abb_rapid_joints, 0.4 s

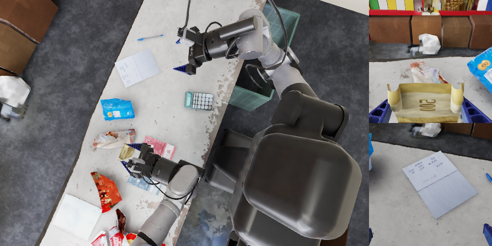R joints -17 -46 -28 -133 -61 90 -82, 436 -310 233, 78 24 -58, 29 -96 0, 103. L joints -100 49 -109 -130 9 96 -38, 485 109 173, 96 2 -29, 2 -100 1, 64. Camera 285 -13 921, 4 -10 -99, -93 -37 0
T_ROB_R: MoveAbsJ [-17.5,-46.4,-28.1,-132.7,-60.8,90.3,-82.1], vmax, fine, tool0;
T_ROB_R: g_MoveTo 103.4;
T_ROB_L: MoveAbsJ [-99.9,49.4,-108.9,-130.5,9.5,95.6,-38.4], vmax, fine, tool0;
T_ROB_L: g_MoveTo 64.3;

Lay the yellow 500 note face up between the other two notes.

T_ROB_L: MoveAbsJ [-87.1,50.7,-113.1,-131.1,-11.2,102.6,-37.9], vmax, fine, tool0;
T_ROB_L: g_MoveTo 39.9;
